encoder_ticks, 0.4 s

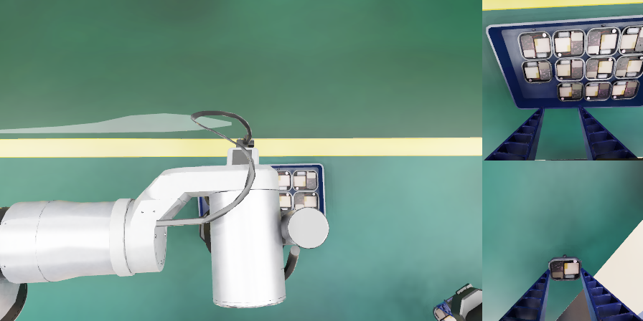R joints -17 -96 58 -139 -53 52 31, 127 -315 55, -1 0 -100, -85 -53 1, 44. L joints -66 27 -71 -101 62 89 4, 264 6 56, 0 0 -100, -1 -100 0, 49. Camera 300 5 709, 11 1 -99, 0 -100 -1
1851,954,2708,461,1445,2644,2401,44,1295,2359,1243,898,2758,3063,2091,49

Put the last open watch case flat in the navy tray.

1763,1059,2692,422,1428,2795,2381,32,1323,2481,1262,781,2774,3065,2102,48
